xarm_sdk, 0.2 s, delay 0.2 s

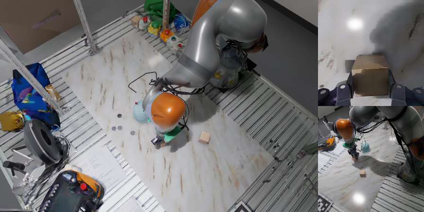R 579 80 39, 0 -1 -100, -100 2 0, 49. Camera 842 320 1121, -31 -33 -89, -76 65 2
arm.set_servo_cartesian([578.6, 80.5, 39.5, 179.7, -0.3, -90.9])
arm.set_gripper_position(472)

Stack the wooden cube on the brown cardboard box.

arm.set_servo_cartesian([547.6, 103.7, 102.3, 179.5, -0.3, -76.7])
arm.set_gripper_position(87)
